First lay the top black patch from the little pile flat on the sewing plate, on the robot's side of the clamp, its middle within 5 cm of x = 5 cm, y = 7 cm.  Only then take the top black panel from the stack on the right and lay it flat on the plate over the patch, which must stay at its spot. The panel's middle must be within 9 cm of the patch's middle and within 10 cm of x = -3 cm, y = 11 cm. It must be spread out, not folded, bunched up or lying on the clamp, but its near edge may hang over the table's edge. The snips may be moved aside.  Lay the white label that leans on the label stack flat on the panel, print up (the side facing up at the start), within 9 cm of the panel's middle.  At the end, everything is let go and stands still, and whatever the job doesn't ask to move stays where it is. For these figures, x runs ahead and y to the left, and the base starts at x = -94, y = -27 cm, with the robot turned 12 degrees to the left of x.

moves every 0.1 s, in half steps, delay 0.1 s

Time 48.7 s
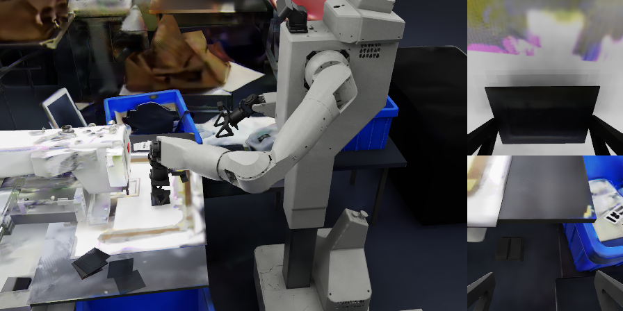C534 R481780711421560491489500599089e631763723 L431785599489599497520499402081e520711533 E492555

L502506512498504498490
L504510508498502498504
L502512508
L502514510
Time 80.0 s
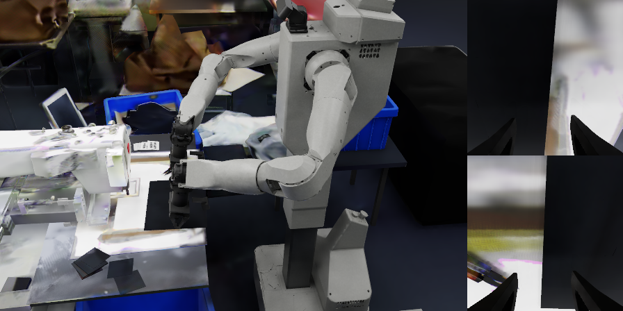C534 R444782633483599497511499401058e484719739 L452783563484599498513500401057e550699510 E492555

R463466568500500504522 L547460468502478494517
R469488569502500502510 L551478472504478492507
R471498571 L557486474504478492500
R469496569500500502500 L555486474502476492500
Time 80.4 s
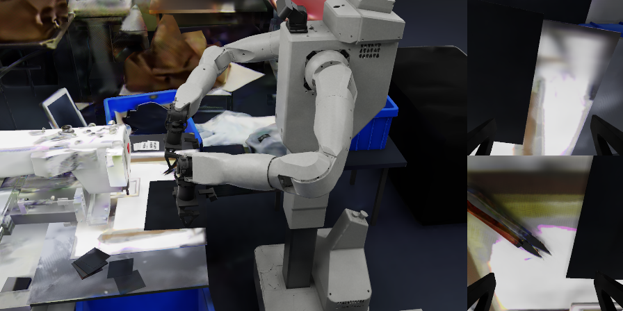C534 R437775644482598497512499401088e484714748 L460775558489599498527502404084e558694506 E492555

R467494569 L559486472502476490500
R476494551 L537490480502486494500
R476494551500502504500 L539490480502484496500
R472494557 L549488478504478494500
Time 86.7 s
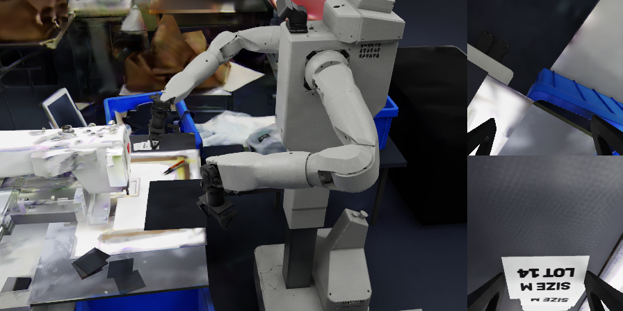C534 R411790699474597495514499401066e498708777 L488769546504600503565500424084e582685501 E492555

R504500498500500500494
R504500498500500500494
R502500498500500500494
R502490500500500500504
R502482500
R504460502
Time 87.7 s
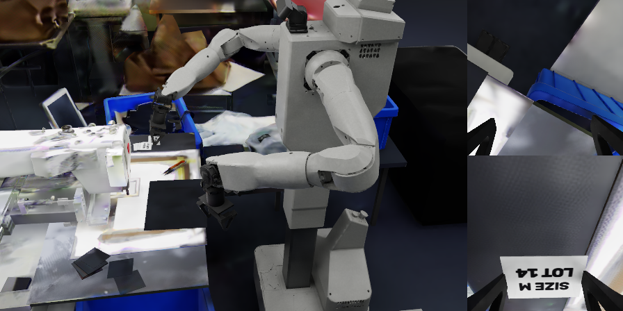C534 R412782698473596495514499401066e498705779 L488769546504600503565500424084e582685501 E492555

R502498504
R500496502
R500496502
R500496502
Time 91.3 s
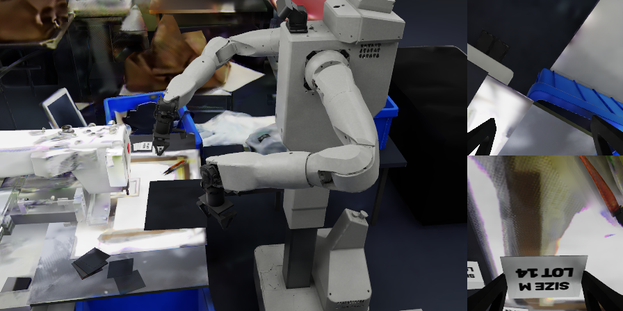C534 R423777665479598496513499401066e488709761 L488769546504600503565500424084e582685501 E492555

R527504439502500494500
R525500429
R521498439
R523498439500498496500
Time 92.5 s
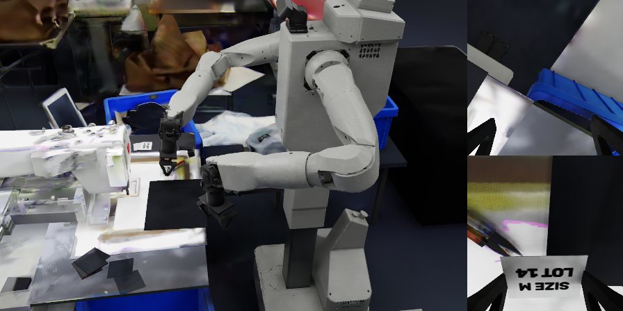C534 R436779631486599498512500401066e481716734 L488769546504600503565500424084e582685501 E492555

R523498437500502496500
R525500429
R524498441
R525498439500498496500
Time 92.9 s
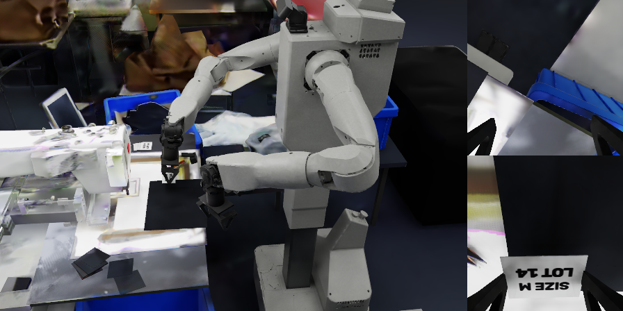C534 R440779618488599498512499401066e480717722 L488769546504600503565500424084e582685501 E492555

R523498437
R523500431502502496500e495490434
R524498443e494486450
R522500447
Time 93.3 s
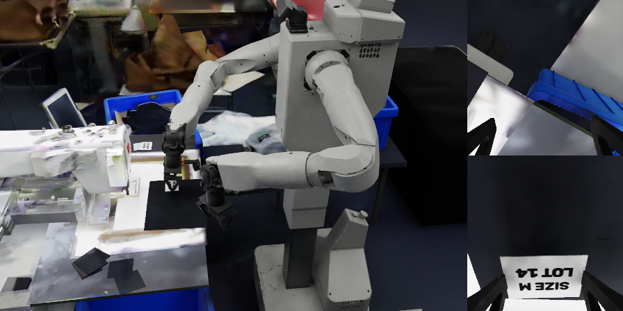C534 R445781607491600500512501401066e480718713 L488769546504600503565500424084e582685501 E492555

R512500451498500498500
R508506460
R509504472
R511512480
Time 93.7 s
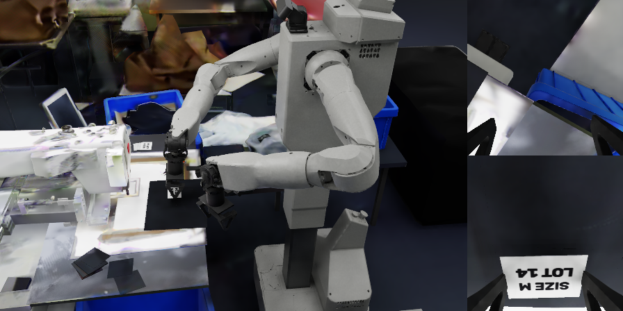C534 R446781601492600499511500401066e480717706 L488769546504600503565500424084e582685501 E492555

R506520490
R504522496
R502518498
R504514496
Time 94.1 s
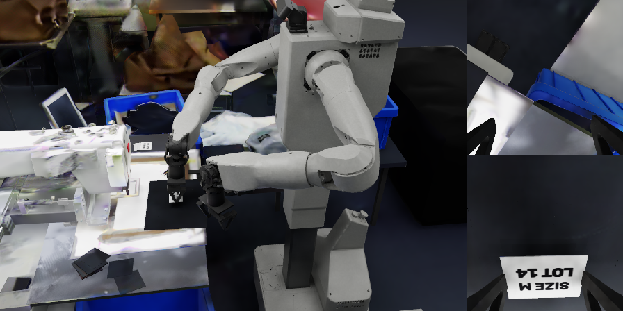C534 R447784599493600498511499401066e481719704 L488769546504600503565500424084e582685501 E492555

R502506496
R502508496
R502512498
R502514498
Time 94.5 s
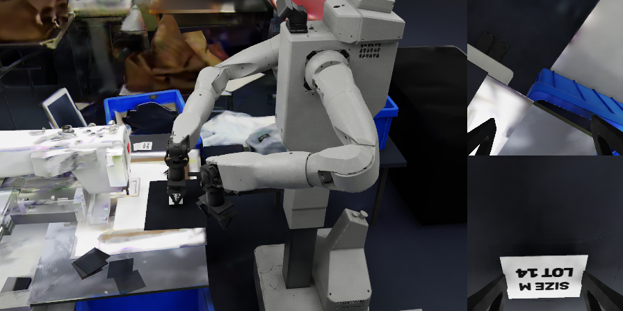C534 R447786599492600498511499401066e481720703 L488769546504600503565500424084e582685501 E492555

R504508498
hold
hold
hold
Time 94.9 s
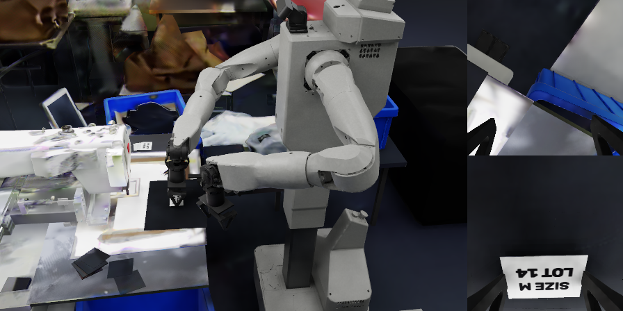C534 R447788599493600498511499401066e482720703 L488769546504600503565500424084e582685501 E492555

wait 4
R500498500500500500519
R500496500500500500519
R500496500500500500513
hold
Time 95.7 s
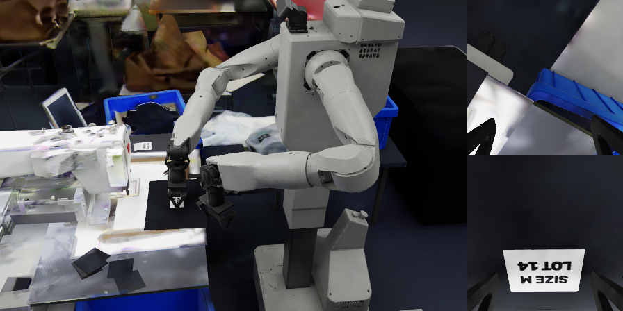C534 R448788598492600498511499401083e482720703 L488769546504600503565500424084e582685501 E492555

hold
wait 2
R500482500
R500466500
R503442516500502500500
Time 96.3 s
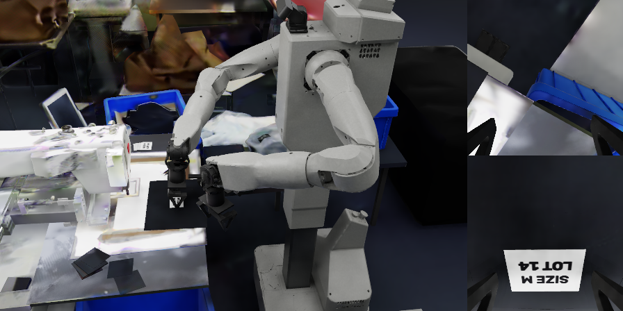C534 R448787599493600499511500401084e481719704 L488769546504600503565500424084e582685501 E492555

R503422530500506500500
R498436556500510500500
R499460574500514500500
R503476578500514498500
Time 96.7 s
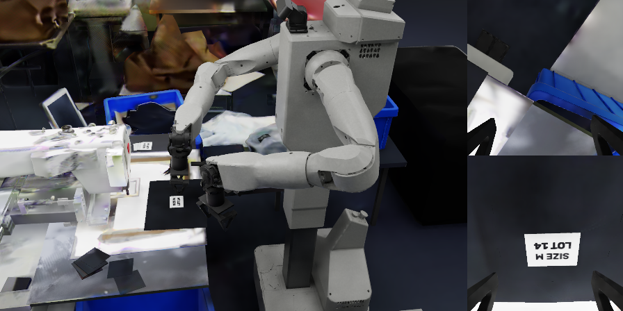C534 R450774605492600498506499400084e479716712 L488769546504600503565500424084e582685501 E492555

R511486580500512496500e491470578
R513484578500512496500e491464578
R507474580502514500500
R494474550500510502500
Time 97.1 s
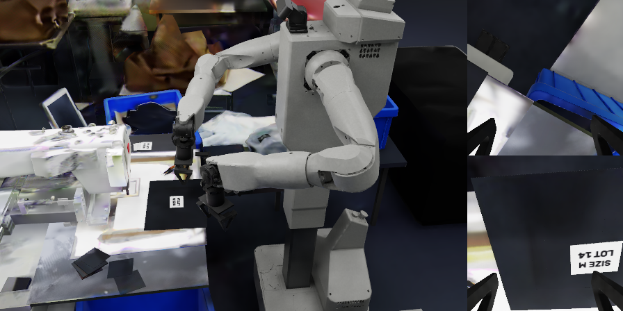C534 R454774618495600499500499400084e479713724 L488769546504600503565500424084e582685501 E492555

R500482550500508500500
R511482560500510498500
R519478575500514496500e505470576
R502486558500510498500e500466554
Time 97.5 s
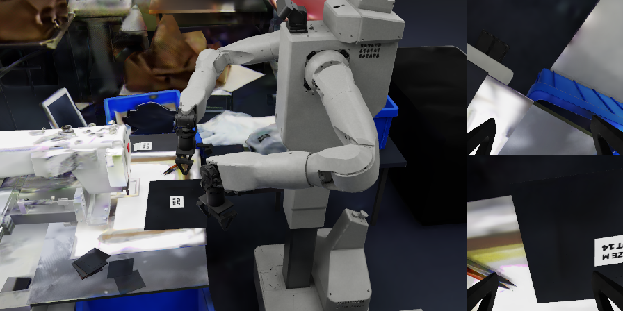C534 R456770628496600499493499400084e479711734 L488769546504600503565500424084e582685501 E492555

R496480556500510500500
R505474560500512500500
R517474569500512498500
R504486554500510500500
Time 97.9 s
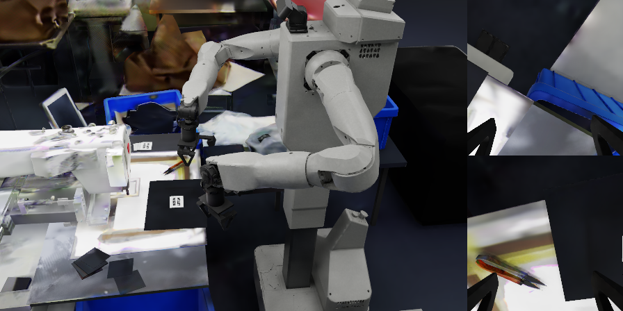C534 R459767641497600499486499401084e481707746 L488769546504600503565500424084e582685501 E492555

R502486556500510500500
R511480562500512498500e517472559
R515476571500512498500e521468569
R498480554500510500500
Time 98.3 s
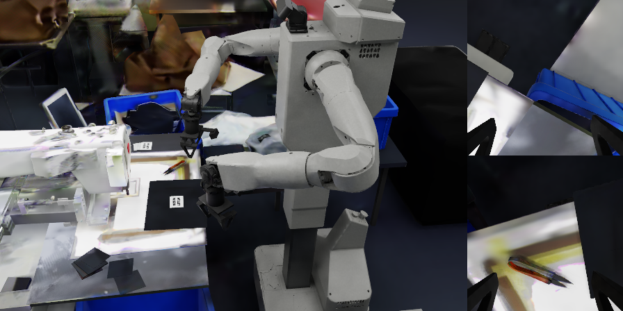C534 R461765650499600499480499402084e484705755 L488769546504600503565500424084e582685501 E492555

R500486548500510500500
R508486544500508498500
R512484542500508498500
R504486542500508500500
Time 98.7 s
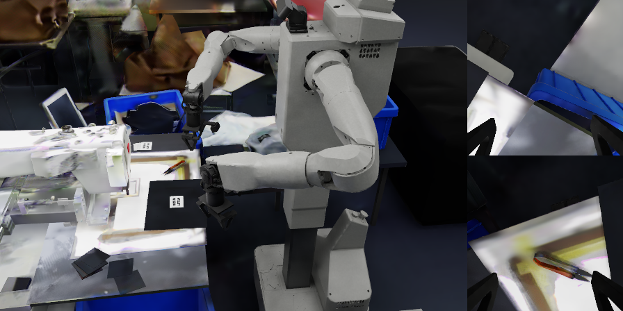C534 R462764659499600500475499403084e487703764 L488769546504600503565500424084e581685501 E492555

R503488534500506500500
R505488524
R503490518500504498500e505480518
R503490518e505478516
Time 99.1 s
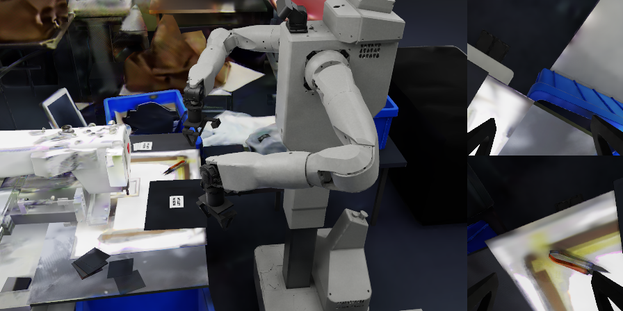C534 R463763664500600500471500404084e490701769 L488769546504600503565500424084e581685501 E492555

R499486518500504502500
R501488518500506500500
R501490518
R501492514
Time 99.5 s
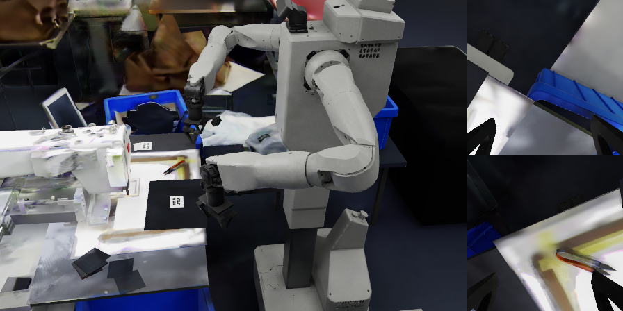C534 R464762667500600500469500405084e491700772 L488769546504600503565500424084e581685501 E492555

R500494508
R500494504
R500494502
R500492502
R498494502
R498494502
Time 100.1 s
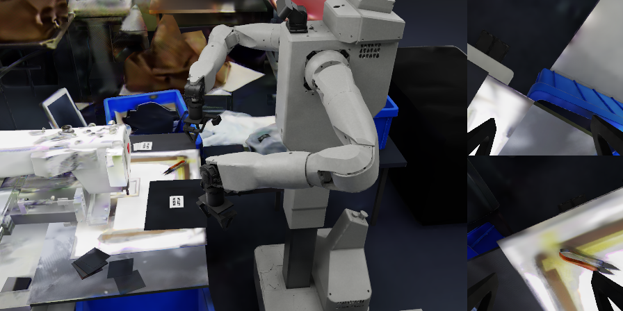C534 R464761668500600500469500405084e492699773 L488769546504600503565500424084e581685501 E492555

R500496502
hold
hold
hold
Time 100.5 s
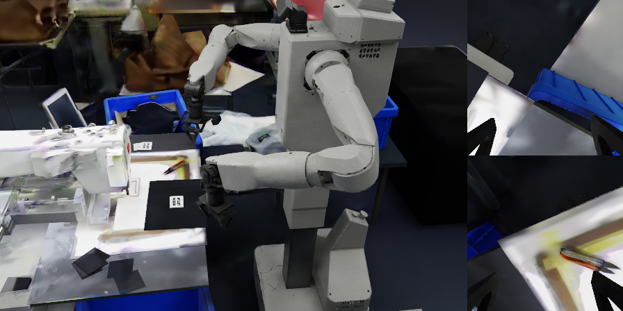C534 R464761669500600500469500405084e492699773 L488769546504600503565500424084e581685501 E492555

hold
hold
hold
hold
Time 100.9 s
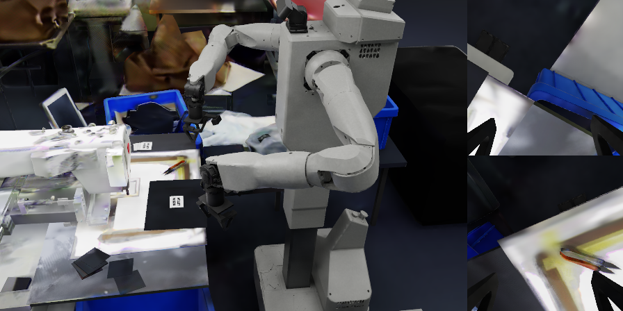C534 R464761669500600500468500405084e492699773 L488769546504600503565500424084e581685501 E492555

hold
hold
hold
hold
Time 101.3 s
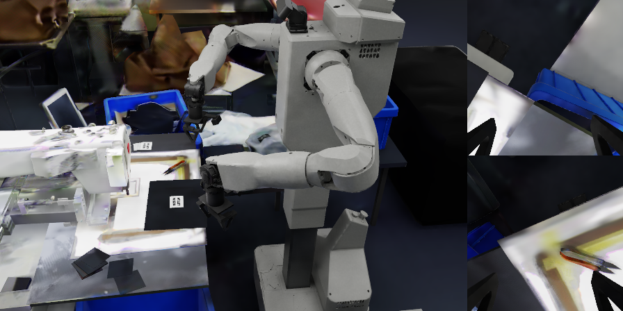C534 R464761669500600500468500405084e492699773 L488769546504600503565500424084e581685501 E492555

done
